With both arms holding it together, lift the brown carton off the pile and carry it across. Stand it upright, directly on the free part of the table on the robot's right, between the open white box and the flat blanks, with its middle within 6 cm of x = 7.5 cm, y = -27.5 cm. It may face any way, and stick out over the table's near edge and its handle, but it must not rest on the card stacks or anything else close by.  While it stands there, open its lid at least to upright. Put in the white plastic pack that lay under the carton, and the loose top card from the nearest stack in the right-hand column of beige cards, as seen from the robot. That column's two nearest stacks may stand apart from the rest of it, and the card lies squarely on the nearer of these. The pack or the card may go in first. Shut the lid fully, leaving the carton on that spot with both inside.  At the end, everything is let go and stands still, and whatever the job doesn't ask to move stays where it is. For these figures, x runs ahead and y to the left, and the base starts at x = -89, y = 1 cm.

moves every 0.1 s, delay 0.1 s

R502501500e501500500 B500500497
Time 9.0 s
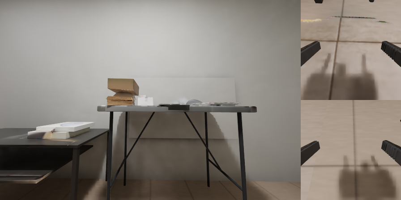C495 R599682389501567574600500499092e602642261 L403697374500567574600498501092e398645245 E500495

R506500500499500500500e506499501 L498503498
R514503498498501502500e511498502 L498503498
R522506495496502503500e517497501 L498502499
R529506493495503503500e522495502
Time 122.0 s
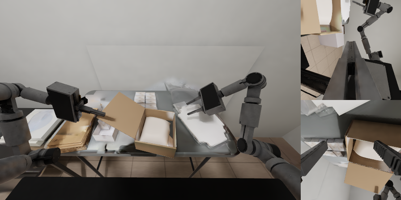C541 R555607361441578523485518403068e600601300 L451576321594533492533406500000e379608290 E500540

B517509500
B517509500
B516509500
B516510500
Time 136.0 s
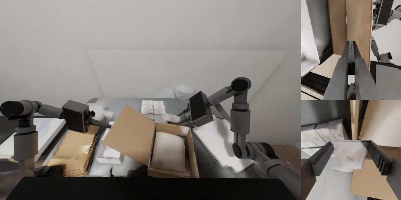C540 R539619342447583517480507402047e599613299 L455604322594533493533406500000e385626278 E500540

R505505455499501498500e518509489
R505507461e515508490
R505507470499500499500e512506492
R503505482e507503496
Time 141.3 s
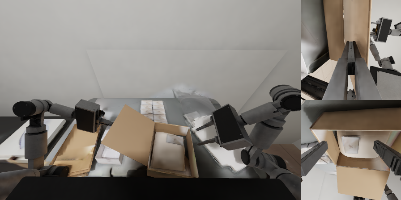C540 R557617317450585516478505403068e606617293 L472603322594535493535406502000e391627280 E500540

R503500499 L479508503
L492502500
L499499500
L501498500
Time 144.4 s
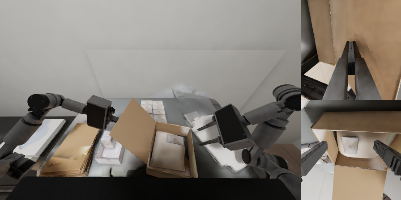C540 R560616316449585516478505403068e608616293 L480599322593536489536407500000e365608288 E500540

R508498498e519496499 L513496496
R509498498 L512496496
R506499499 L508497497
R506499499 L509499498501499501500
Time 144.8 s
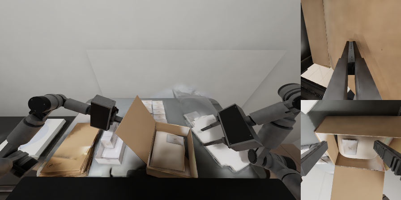C540 R563615315449585516478505402068e614615293 L485598320593536490536407500000e368608290 E500540

R507498499e514497498 L512500498
R508498498e517496498 L514499497
R508498498 L514499497500500501500
R508498499 L514500498500501502500
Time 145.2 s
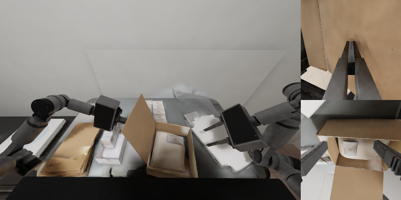C540 R567614314449585516479505402068e618614292 L490598319592538491538407500000e371608292 E500540

R508498499 L514500498
R508498498e516496496 L514499498500500501500
R506499499e517496496 L513501497500500502500
R504500500 L513502497
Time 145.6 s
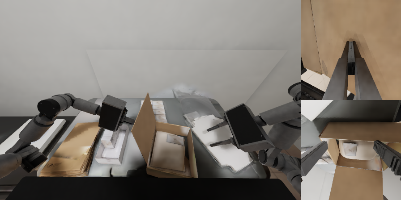C540 R570613314449585516478505402068e621613291 L495598318591540490540408500000e375607296 E500540

R502500499 L514502497501500502500
R502499499 L514502497500500503500
Re511497497 L509501499
R502500500e513497496 L509502499501500501500
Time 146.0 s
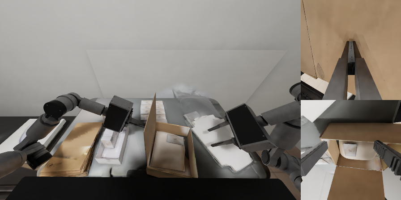C540 R571613314449585516479505402068e624613291 L501598317590542490543409500000e380606299 E500540

R503500500 L512503498501500502500
R503500500 L514502497
R502500499 L514502497500500502500
R501499499 L509502498
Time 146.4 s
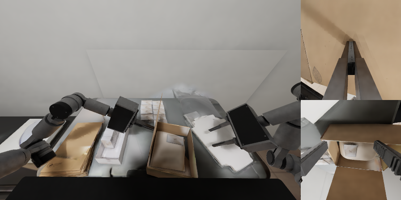C540 R571613314450585516478505403068e627612290 L506599316589545491545411499000e384606301 E500540

R501500500e508497498 L509502498500500502500
Re510497497 L512505497500500504500
L513505497501500504500
L513505497501500503500
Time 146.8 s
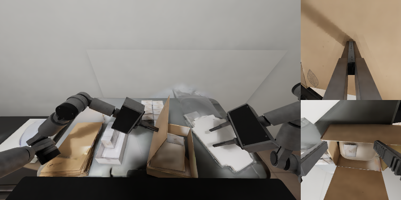C540 R572613313450585516478505403068e629611289 L510601315587548491548412499000e388604304 E500540

L513505497500500503500
L513505498500500504500
L513505498501501504500e524504503
L511504497501501503500e524507500
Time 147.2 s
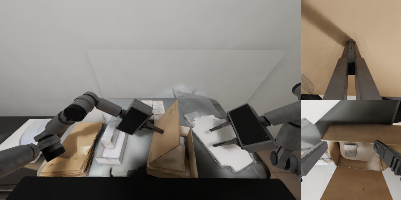C540 R572613313450585516478505403068e629611289 L516603314584553491553415498000e394603306 E500540

L511506497500500503500
L511508498500500504500
Re506498499 L511508497500500504500
Re506498499 L511508497500500504500e522506498
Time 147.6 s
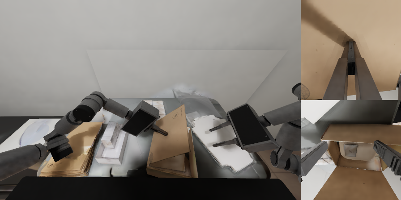C540 R572613313449585516478505403068e630611289 L521606313581558491558418498000e403604307 E500540

L506505498e520510495
L507505498500500502500
L509508498501500503500
L511508497500500504500
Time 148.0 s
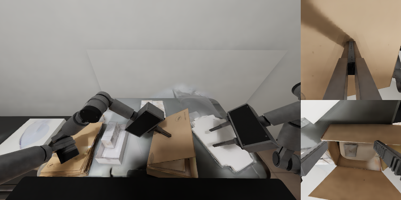C540 R572613313449585516478505403068e631611288 L524608312579561491561421497000e410605306 E500540

L511508497500500504500e524504496
L506505498e521509492
L505507498500500502500
L506510498500500503500
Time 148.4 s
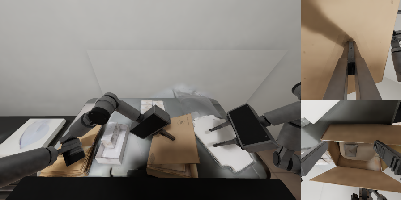C540 R572613313450585516478505403068e631611288 L527611311576564491564424497000e417607305 E500540

L507512497500500504500
L507512498500500504500e519508491
L507512498501500503500e521510489
L508512497500500503500
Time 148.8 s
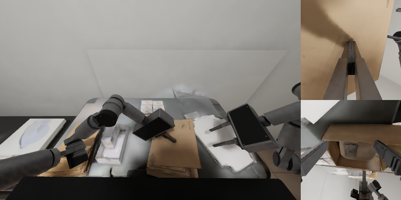C540 R572613313450585516478505403068e631611288 L530616310572569492569427496000e422608303 E500540

L508512497500500504500
L507511497500500503500e517505491
L502501499e515506491
L497491499
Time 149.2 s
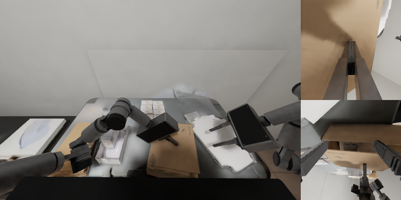C540 R572613313450585516478505403068e631611288 L533621309569572492572431496000e427609301 E500540

L496487500
L496487500
L495486500e510497499
L495486500e511498498
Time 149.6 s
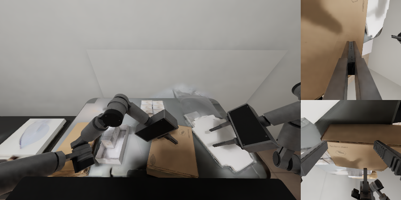C540 R572613313450585516478505403068e631611288 L531616309569572492572431496000e429608301 E500540

L496487500
L496489500
L496489500
L495491500
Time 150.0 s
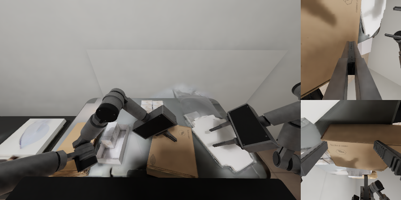C540 R572613313450585516478505403068e631611288 L529611309569572492572431496000e432607301 E500540

L495492500
L495493500
L496494500e505498499
L496494501e505499499
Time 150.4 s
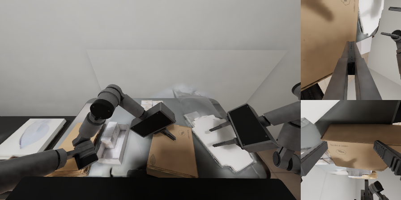C540 R572613313450585516478505403068e631611288 L527607309569572492572431496000e432605302 E500540

L497495500
L497496500
L497496500
L497496500
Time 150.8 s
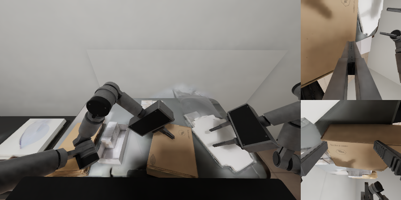C540 R572613313450585516478505403068e631611288 L526605309569572492572431496000e433605302 E500540

L498497500
L498497500
L498497500
L498497500
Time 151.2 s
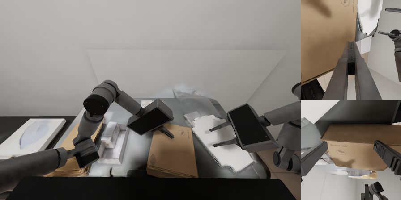C540 R572613313450585516478505403068e631611288 L525604309569572492572431496000e433604302 E500540

L498497500
L498497500
L498497500
L498497500
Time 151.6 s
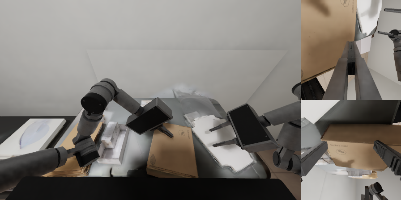C540 R572613313450585516478505403068e631611288 L524602309569572492572431496000e433603303 E500540

L498497500
L498497500
L498498500
hold
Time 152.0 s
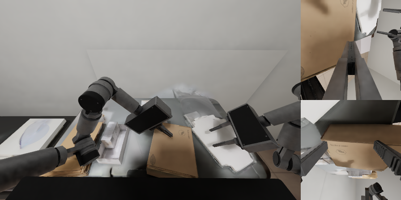C540 R572613313450585516478505403068e631611288 L523601309569572492572431496000e433603303 E500540

hold
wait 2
L496503503499499502500e498499502
L487510509496495505500e491498504
L473518518493489508500e480498508
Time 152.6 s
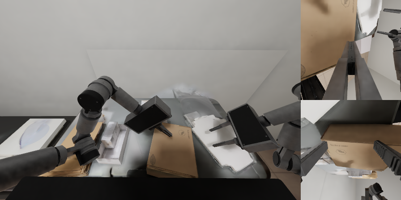C540 R572613313450585516478505403068e631611288 L521602310567574492574433500000e430602305 E500540

L459525526491484512500e470497510
L446528531488479515500e463494512
L435527534487474516500e456491512
L425524536487471517500e451488511
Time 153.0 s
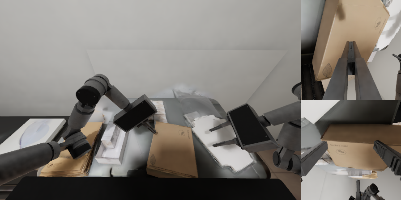C540 R572613313450585516478505403068e631611288 L503612321555584496580449530000e419600308 E500540

L418519534487468517500e448484509
L414513531487466516500e446482505
L413506527489466514500e447480502
L416500521490466513500e450479498
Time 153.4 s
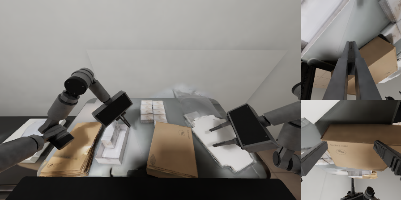C540 R572613313450585516478505403068e631611288 L468619335534594500564477574000e397593311 E500540

L422496515492468511500e455479496
L432492510494471509500e461480494
L444492506495476508500e468482494
L459493503496483506500e477486495
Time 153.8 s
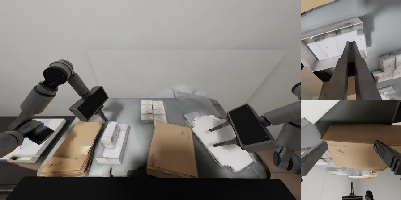C540 R572613313450585516478505403068e631611288 L437618341519598501526494596000e380585310 E500540

L476495501498490503500e487493496
L491498500500496501500e495498498
hold
hold
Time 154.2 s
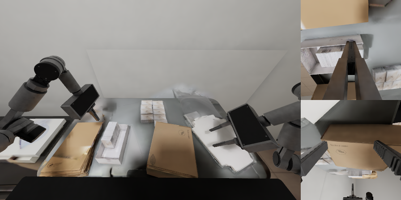C540 R572613313450585516478505403068e631611288 L429616341515599500513498599000e374582309 E500540

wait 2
L501506500
L501512500
L501515500
L501515500
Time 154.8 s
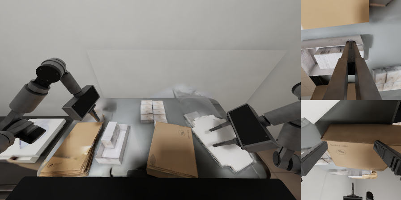C540 R572613313450585516478505403068e631611288 L429619341515599501513497599000e374584308 E500540

L502514500
L502514500e504515497
L501511500e505513497
L502512499
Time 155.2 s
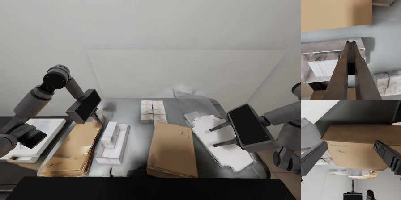C540 R572613313450585516478505403068e631611288 L429624341514599501513497599000e374588307 E500540

L501513500
L501514500
L502515500
L502515500
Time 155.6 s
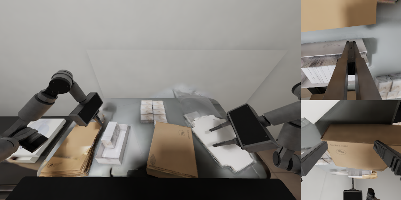C540 R572613313450585516478505403068e631611288 L430630341515599501513497599000e375592305 E500540

L501514500
L501511499
L501510499
L500510500
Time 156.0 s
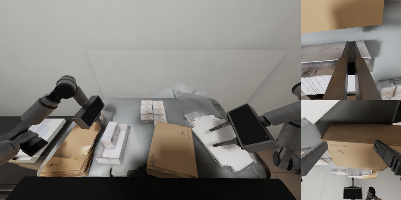C540 R572613313450585516478505403068e631611288 L431635341515599501513497599000e375595304 E500540

L500509500
L500508500
L500507500
L497505500
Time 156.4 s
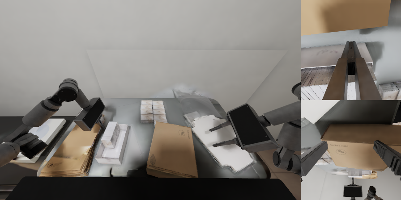C540 R572613313450585516478505403068e631611288 L431638341515599501513497599000e374597302 E500540

L495503500
L495502500
L496502500
L496501500
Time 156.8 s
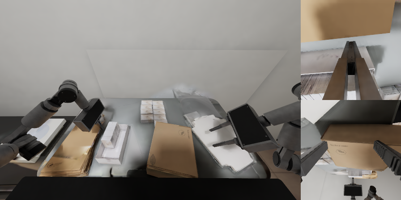C540 R572613313450585516478505403068e631611288 L429640341514599501513498599000e373597301 E500540

L496500500
L496500500
L496501500
L496501500
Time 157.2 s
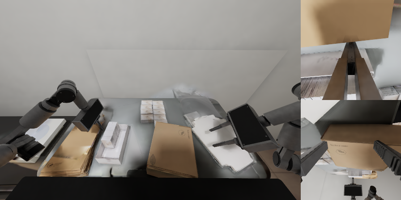C540 R572613313450585516478505403068e631611288 L427640341515599501513497599000e372597301 E500540

L497500500
L497500500
L496500499
L496500499
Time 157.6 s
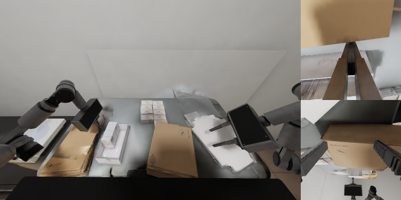C540 R572613313450585516478505403068e631611288 L426640342515599501513497599000e371597300 E500540

L496501500
L496501500
L497500500
hold
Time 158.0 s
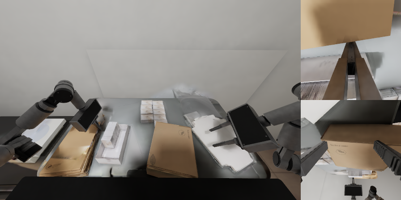C540 R572613313450585516478505403068e631611288 L425640341515599501513497599000e370597300 E500540

hold
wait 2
L500494500
L501489500
L502486500
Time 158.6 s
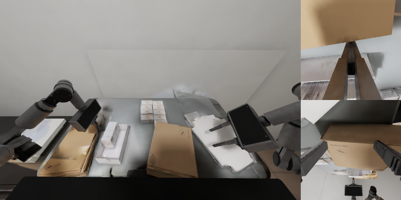C540 R572613313450585516478505403068e631611288 L424639341514599500513498599000e370596300 E500540

L502486500
L502488500
L501487501500500500530
L499486501500500500530
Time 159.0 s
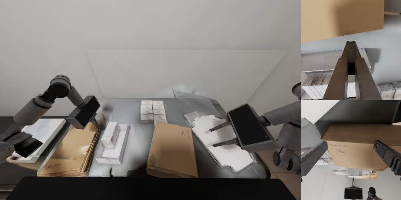C540 R572613313450585516478505403068e631611288 L424633341514599500513498599004e370593302 E500540

L498486500500500500522
L499486500500500499509
L499486501
L499486501
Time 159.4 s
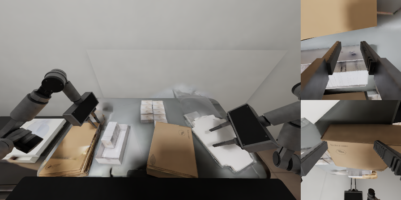C540 R572613313450585516478505403068e631611288 L424627341515599500513498599029e371590304 E500540

L499485500
L499489500
L499490500500500500540
L498488500500500500540
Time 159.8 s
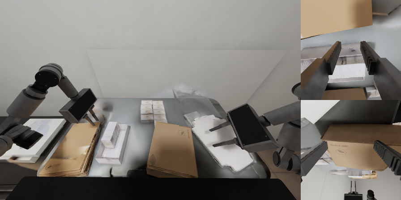C540 R572613313450585516478505403068e631611288 L423622341515599500513498599034e371587305 E500540

L498486501500500500540
L498485501500500500532
L498485500500500500519
L498486500500500500506e507497505
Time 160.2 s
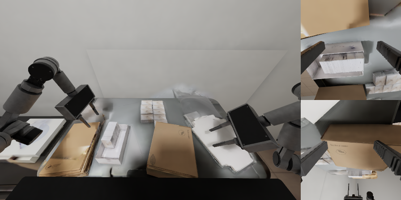C540 R572613313450585516478505403068e631611288 L422615341515599500513498599084e372583307 E500540

L498486500e509498505
L499487500
L500493501
hold
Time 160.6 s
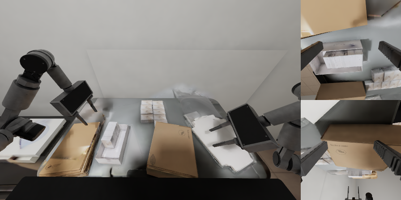C540 R572613313450585516478505403068e631611288 L421611341515599500513498599084e373581308 E500540

hold
hold
hold
hold
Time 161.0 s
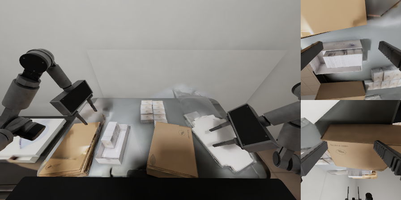C540 R572613313450585516478505403068e631611288 L421611341515599500513498599084e374581308 E500540

hold
hold
hold
hold
